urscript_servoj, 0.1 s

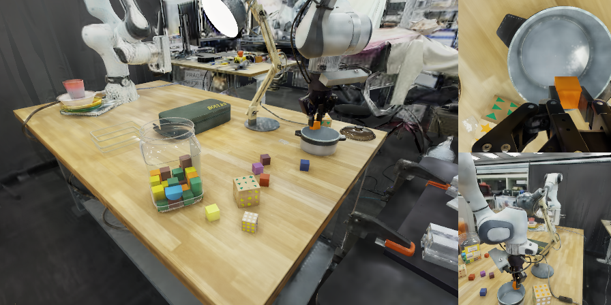R joints -5 28 -15 -131 17 156 -10, 484 -194 88, -2 0 -100, 43 90 0, 25. Camera 115 524 395, 65 -58 -49, -67 -74 -2
servoj([-0.0914, 0.4815, -0.2539, -2.2777, 0.2949, 2.7245, -0.1725])
rq_move(182)

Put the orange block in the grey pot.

servoj([-0.1390, 0.5863, -0.1986, -2.2440, 0.3386, 2.8067, -0.2166])
rq_move(255)
